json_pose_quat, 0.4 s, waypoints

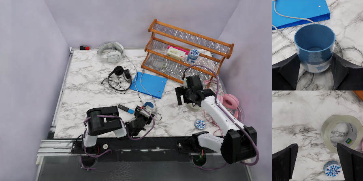R 259 -268 100, 53 -3 -85, 16 -98 14, 79. L 212 -30 38, 85 -48 -19, -50 -86 -9, 61. Camera -167 45 956, 49 -1 -87, -1 -100 1
{"right": {"position": [0.259, -0.268, 0.100], "rotation": [0.043, 0.956, 0.097, 0.272], "gripper": 0.079}, "left": {"position": [0.212, -0.030, 0.038], "rotation": [0.134, 0.738, -0.228, 0.620], "gripper": 0.061}}

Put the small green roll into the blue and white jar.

{"right": {"position": [0.317, -0.237, 0.106], "rotation": [0.051, 0.917, 0.025, 0.395], "gripper": 0.073}, "left": {"position": [0.205, 0.005, 0.066], "rotation": [0.170, 0.730, -0.182, 0.636], "gripper": 0.020}}
